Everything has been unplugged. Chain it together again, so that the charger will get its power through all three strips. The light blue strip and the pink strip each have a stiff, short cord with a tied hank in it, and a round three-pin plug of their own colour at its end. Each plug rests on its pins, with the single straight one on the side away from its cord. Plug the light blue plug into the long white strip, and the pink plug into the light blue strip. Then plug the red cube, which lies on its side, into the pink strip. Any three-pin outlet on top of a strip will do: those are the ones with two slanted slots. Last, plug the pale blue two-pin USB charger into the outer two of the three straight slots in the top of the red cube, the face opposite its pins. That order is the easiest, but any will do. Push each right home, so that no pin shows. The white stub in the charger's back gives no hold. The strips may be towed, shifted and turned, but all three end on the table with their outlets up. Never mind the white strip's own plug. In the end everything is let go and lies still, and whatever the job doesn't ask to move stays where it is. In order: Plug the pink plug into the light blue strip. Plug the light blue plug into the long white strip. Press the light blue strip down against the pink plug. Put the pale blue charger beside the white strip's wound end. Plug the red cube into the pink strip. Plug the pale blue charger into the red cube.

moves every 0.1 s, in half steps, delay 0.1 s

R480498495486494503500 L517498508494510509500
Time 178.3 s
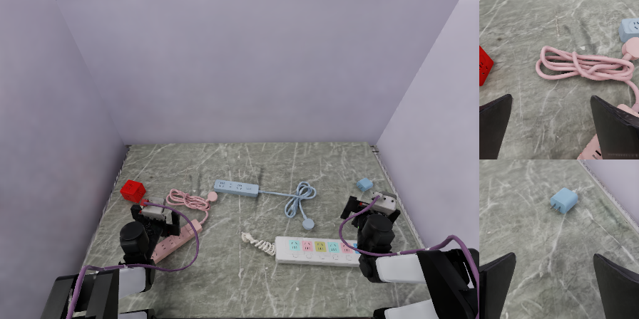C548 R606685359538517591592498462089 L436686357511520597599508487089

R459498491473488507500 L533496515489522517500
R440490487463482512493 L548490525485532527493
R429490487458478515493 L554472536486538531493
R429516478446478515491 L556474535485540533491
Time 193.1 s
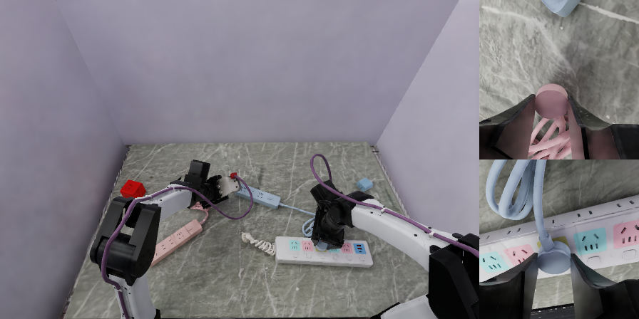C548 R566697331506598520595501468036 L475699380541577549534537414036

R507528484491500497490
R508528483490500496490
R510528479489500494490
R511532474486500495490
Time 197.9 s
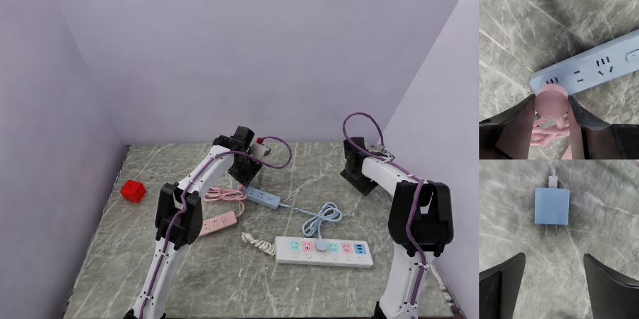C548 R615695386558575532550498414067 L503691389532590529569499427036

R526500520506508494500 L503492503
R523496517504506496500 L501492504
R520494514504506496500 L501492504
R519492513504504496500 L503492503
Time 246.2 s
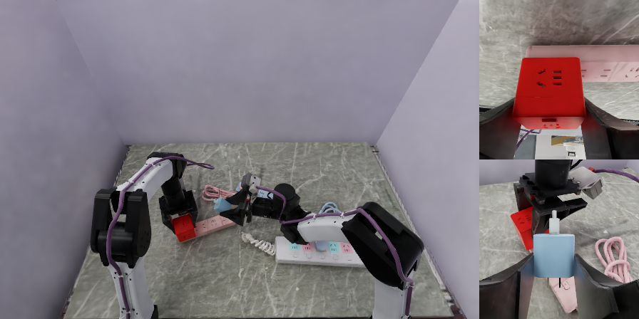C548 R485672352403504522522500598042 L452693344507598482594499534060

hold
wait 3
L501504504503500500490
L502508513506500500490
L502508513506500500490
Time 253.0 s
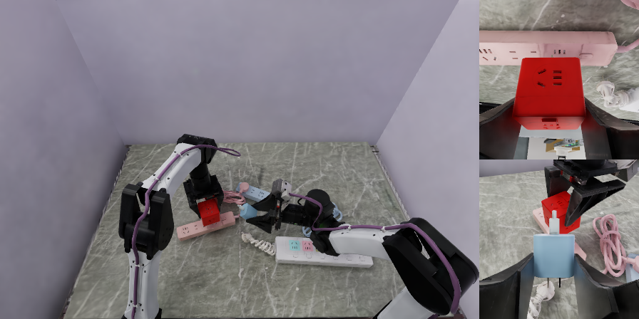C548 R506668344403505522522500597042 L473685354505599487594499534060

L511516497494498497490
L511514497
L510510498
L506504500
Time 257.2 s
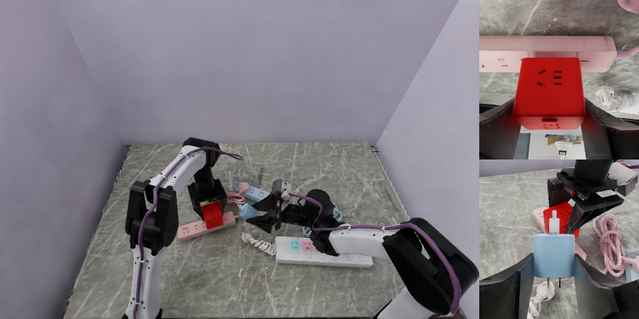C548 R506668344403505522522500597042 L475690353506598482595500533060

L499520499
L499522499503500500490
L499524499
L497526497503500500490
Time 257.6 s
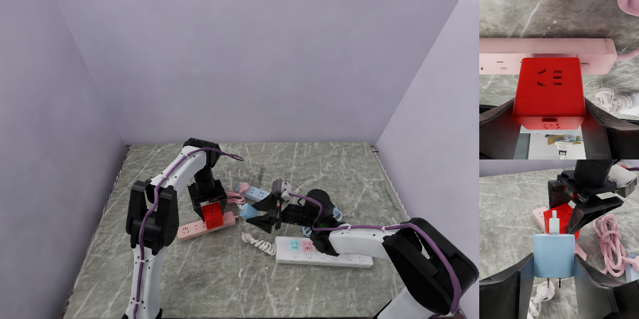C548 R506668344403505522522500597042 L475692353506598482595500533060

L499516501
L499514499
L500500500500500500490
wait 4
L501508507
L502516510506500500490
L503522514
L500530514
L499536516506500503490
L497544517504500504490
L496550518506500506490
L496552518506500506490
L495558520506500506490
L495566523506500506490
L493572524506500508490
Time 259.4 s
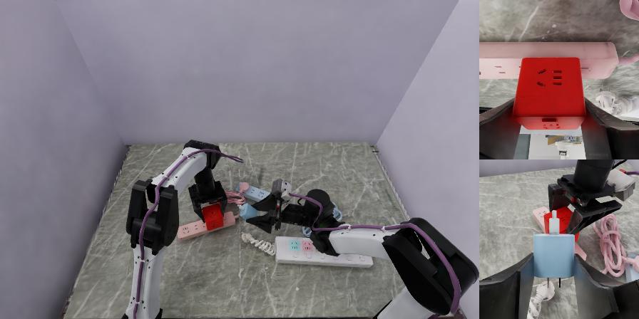C548 R506668344403505522522500597042 L475692353506598481595500532060

L493572527507500507490
L500500500500500500490
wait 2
L499504501
L499504504501500501523
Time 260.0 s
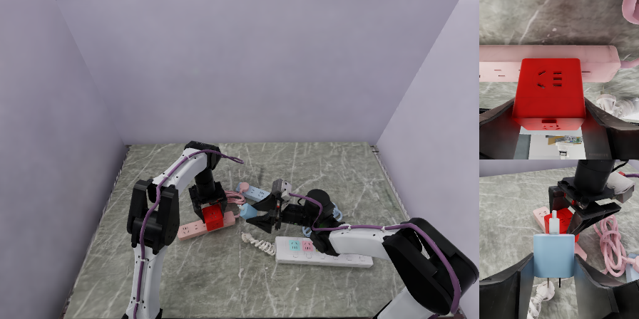C548 R506668344403505522522500597042 L475693353506598481595500532060

L497504503501500501523
L499504501501500501522
L499504501
hold
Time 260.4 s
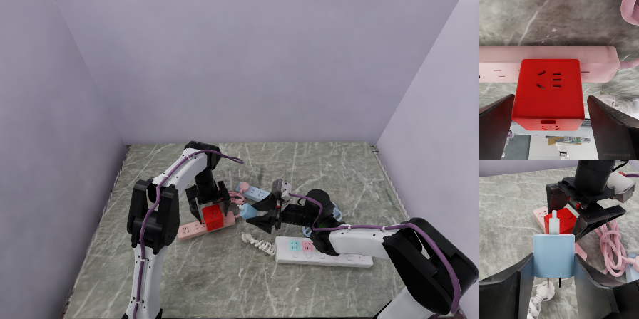C548 R506668344403505522522500597042 L475694354506598481595500532081

L497502497
L497502497
L497458500
L497412503
L501394501506506489500
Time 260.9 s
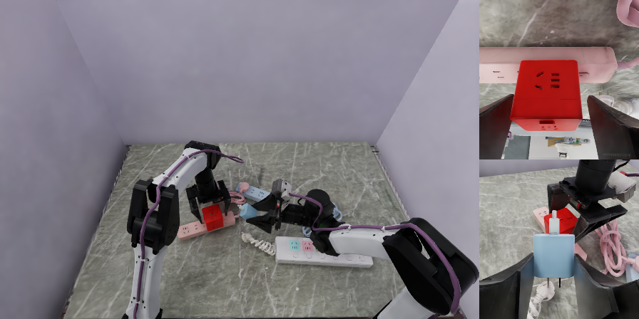C548 R506668344403505522522500597042 L476688357508599485595498532081

L500396486510512476500
L500416460508518469496
L508408457515522459500
L512402462521522453492
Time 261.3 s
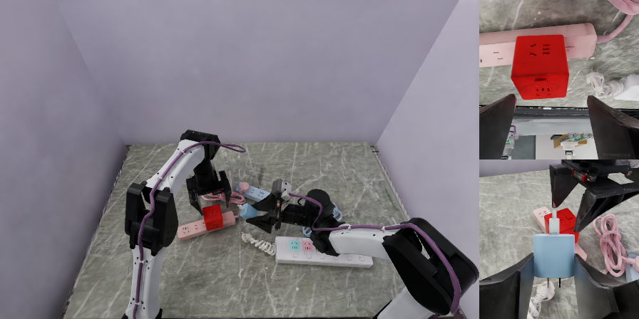C548 R506668344403505522522500597042 L477680354516598486596488525078

L515406467526522450494
L524416470528522449491
L528422471528524449495
L538426476529524447492
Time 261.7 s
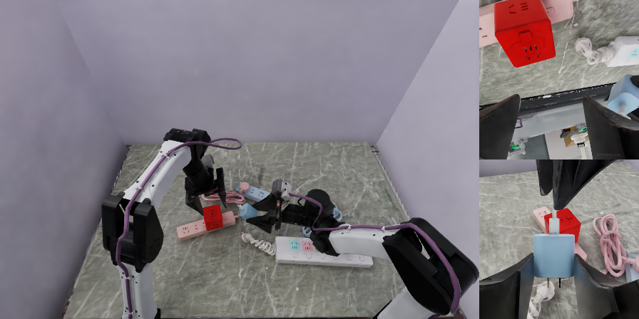C548 R506668344403505522522500597042 L479669348534594493593467513068

L544428478529524447495
L554440482529522447492
L556450488526520450495
L554460494524518456500
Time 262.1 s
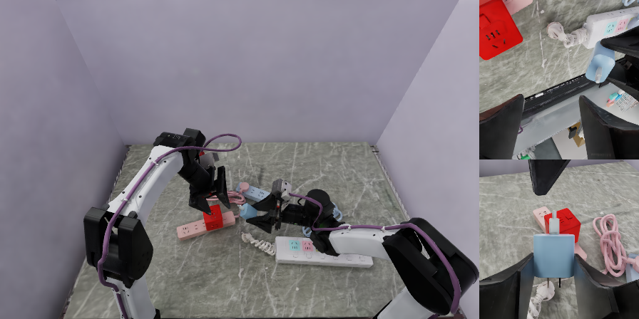C548 R506668344403505522522500597042 L485663345552585498585448501060

L550468501522514463494
L545474502519512469495
L541476501518512473500
L535474501518510476500
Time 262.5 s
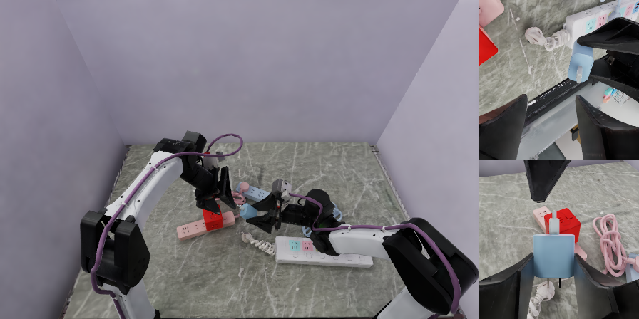C548 R506668344403505522522500597042 L490663345561579499579439494055

L531474500517508477500
L530474498517508477500
L530474498517508477500
L525472500514506480500
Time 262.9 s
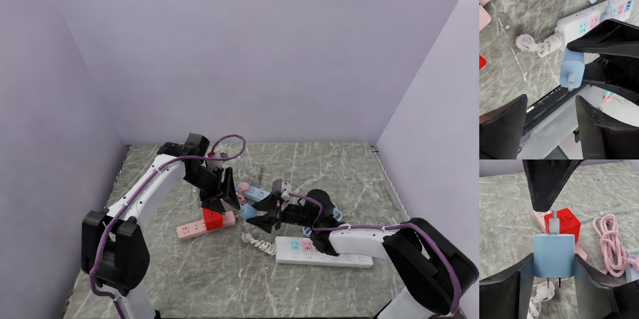C548 R506668344403505522522500597042 L493664345565576500575435490055

L521472498511506483500
L516470498510504484500
L511472497508504486500
L510472496507502487500
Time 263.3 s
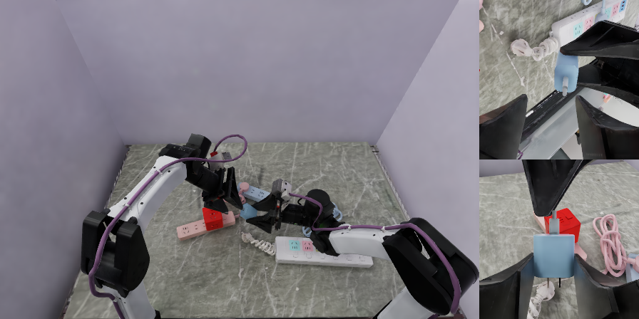C548 R506668344403505522522500597042 L495663346567574501574433488055

L508474494507502487500
L507476496507502490500
L504482496504502493500
L503490500
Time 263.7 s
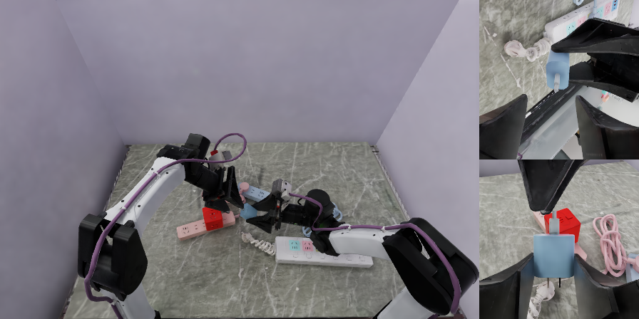C548 R506668344403505522522500597042 L496660345571571503570430485055

hold
hold
L499504501
L499504501
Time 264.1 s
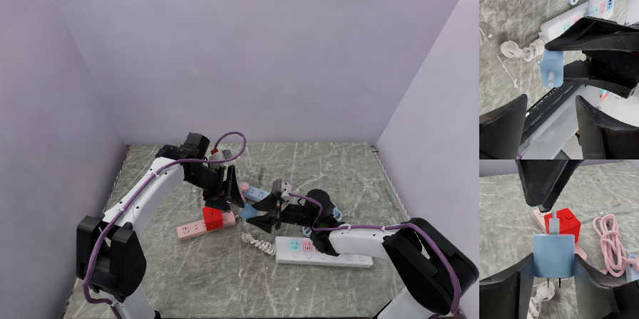C548 R506668344403505522522500597042 L496660345571570502569430484055

L499504501
L499504501
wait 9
L511514506500498500493
L524526507501498499493
L533534510501496499495
L535540507
L530536510500492500500
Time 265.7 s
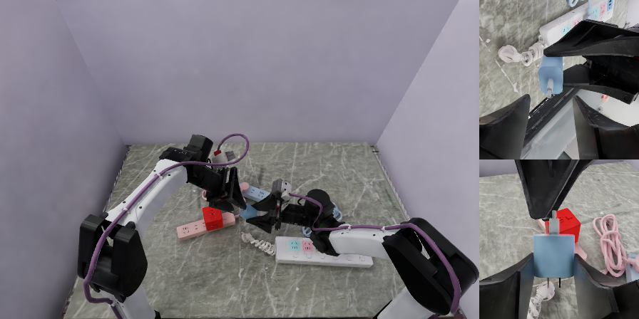C548 R506668344403505522522500597042 L500663345572569502568429483048

L519526513500492500500
L516520513500492500500
L514518511500492500500
L516522507499494501500
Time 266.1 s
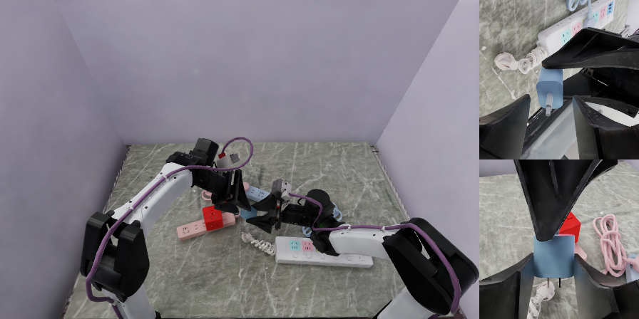C548 R506668344403505522522500597042 L502665346573568504568429483048

L516526504499494501500
L517526505499494501500
L514524505499494501500
L510520507499494501500
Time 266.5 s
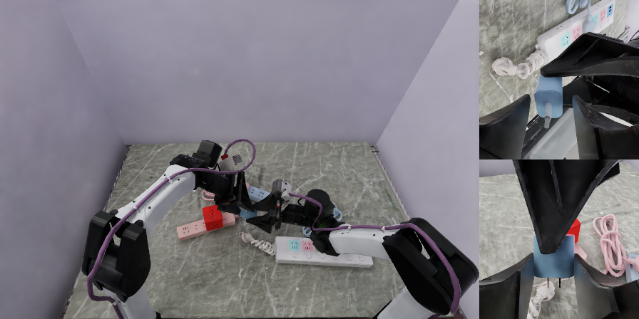C548 R506668344403505522522500597042 L504667346573568504568428483048

L506516506497494503500
L501514504497494503500
L500512503497494503500
L501512501497494503500
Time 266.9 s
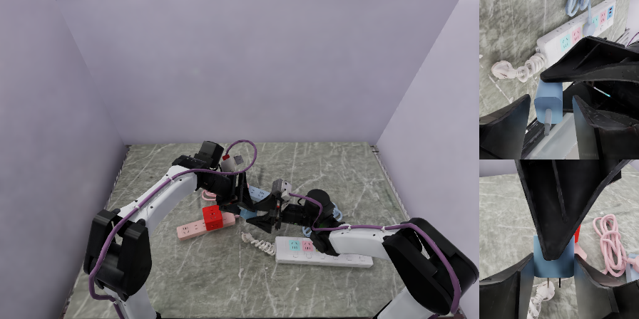C548 R506668344403505522522500597042 L505668346573568504568429483048

L501512501497494503500
L501510501
L501506501
hold
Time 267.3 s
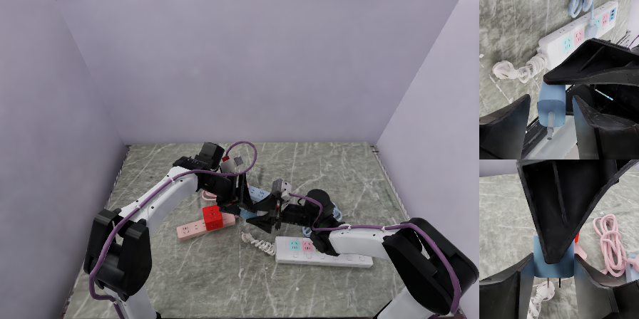C548 R506668344403505522522500597042 L505669346572569505569429485048

hold
hold
hold
hold
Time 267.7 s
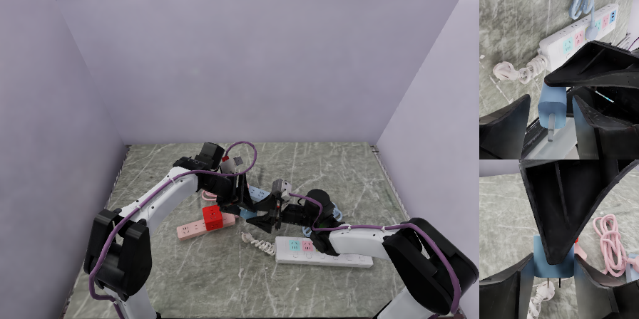C548 R506668344403505522522500597042 L505669347572569505569429486048

L501496499
L503496497
L503496497500502500460
L501496499500500500460
L500496500500500500465
L500496500500500500474
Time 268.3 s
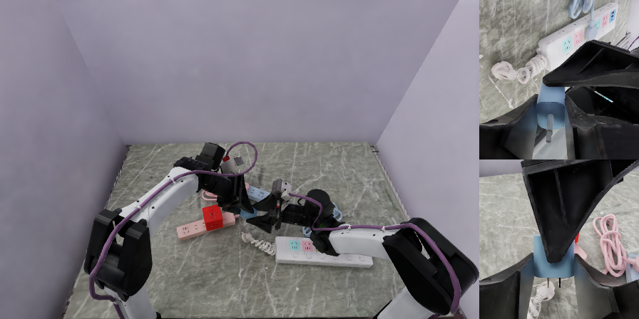C548 R506668344403505522522500597042 L505669346572569505569429486027

L500496500500500500474
L500496500500500500474
R500500500500498500529
R500500500500498500529 L500496500
R500500500500500500528
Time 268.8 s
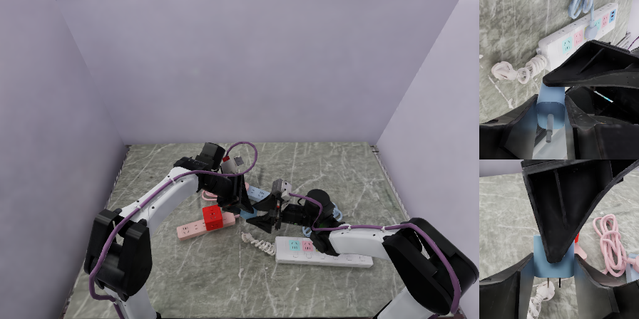C548 R506668344403505522522500598067 L505669346572569505569429486027

L500496500
L500496500
L500496500
L500496500
R525502494 L500496500
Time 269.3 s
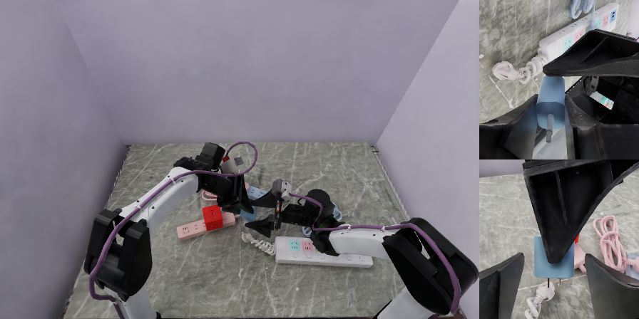C548 R506668344403505522522500598070 L505669346572570505569429486027

R549502490 L501496501
R576502482 L486482500503502500490
R592500472 L470468499504504501490
R568500471 L470466499504506501490
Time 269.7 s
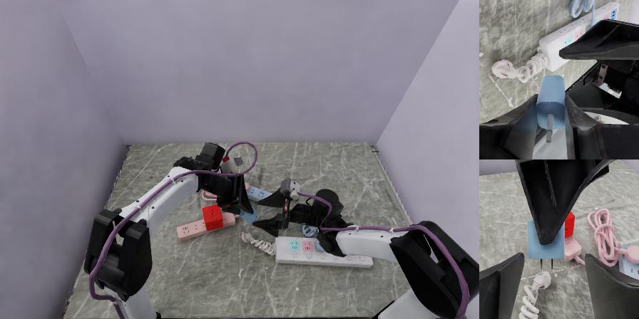C548 R515668345403504525525500597070 L505668346571570504570430486027

R566502470500492500500 L465468499511516508490
R569510470497492500500 L459474499517526514490
R560516470496492499500 L466482498517526514490
R569510472496494499500 L459500499517530520490
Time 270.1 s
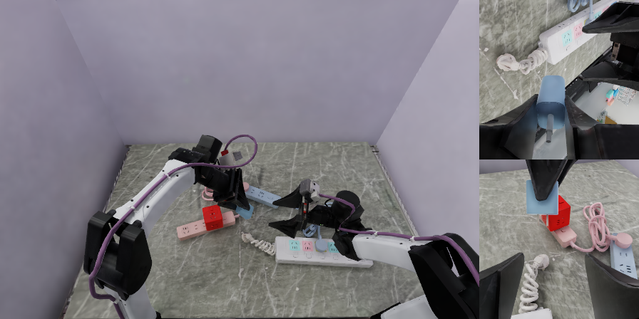C548 R528666343403503526526499597070 L502661346569572503570434474027

R570506471499492499500 L450512499516534524490
R558510470496492499500 L456512502513528521490
R536518474494494497500 L452512506516532524490
R507524473490492496500 L446512503519534527490
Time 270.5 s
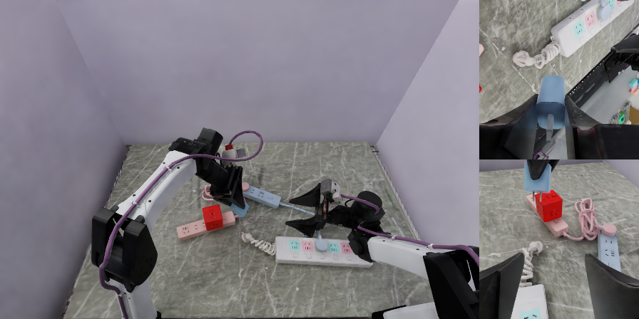C548 R536664343404501526526496596070 L498662347563577499571441462027

R497526475489492497500 L442514511523540531490
R498526479489494497500 L439518511524544532490
R498524482489496497500 L436522511524546532490
R500524483489498497500 L438524509523546534490
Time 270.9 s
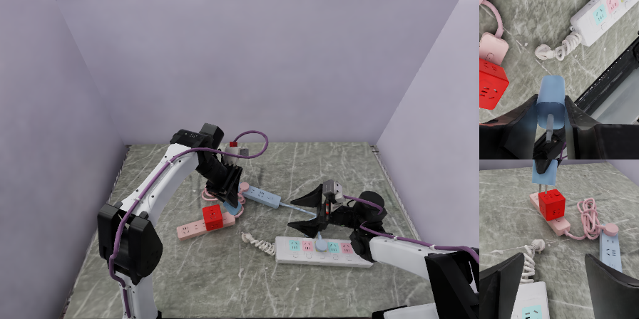C548 R536665342403502524523496597070 L493662350553585498569456442027

R500522486489498497500 L439526511523546534490
R500514489493498499500 L441524512524546532490
R499506493 L444526512526548534490
R499502496 L446526512526548534490
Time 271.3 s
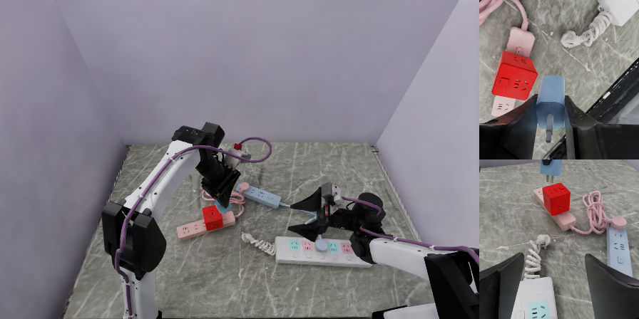C548 R536667340403504523523501597070 L486665352541591499560472425027

L451530513526548534490
L458532509522546532490
L465532505516538527490
L473528505514530522490
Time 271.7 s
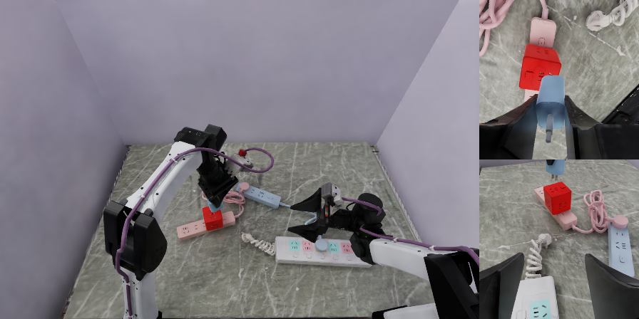C548 R536668340403504523523501597070 L481668353528596501547487413027

L480524506514524517490
L484524504514520514490
L489520503514520511490
L489514503514518511490
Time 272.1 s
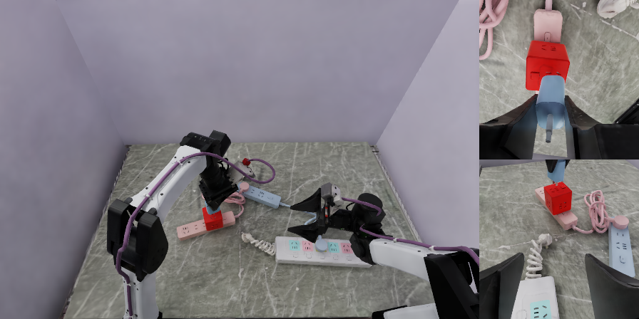C548 R536668340403504522523501597070 L479674354522598501539492408027

L490506504516516510490
L490496504514512505490
L490492502511510503490
L490490502510506501490
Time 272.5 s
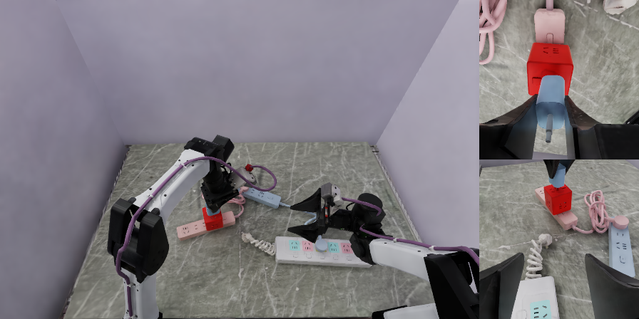C548 R536668340403504522523501597070 L479675354519598503535496406027

L490490499509506503490
L489492497507504501490
L490490496506504503490
L491490497504504501490
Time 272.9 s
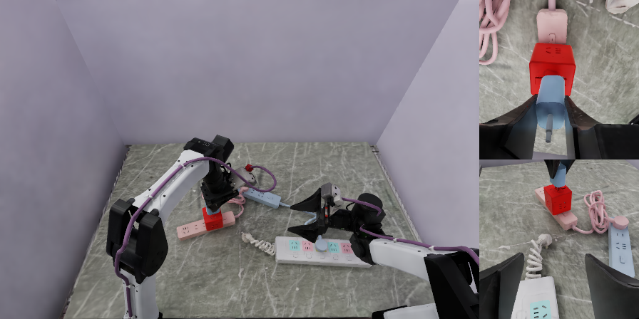C548 R536667340403504523523501597070 L479675354519598505534498406027

L494492500
hold
L499504499
L499504499
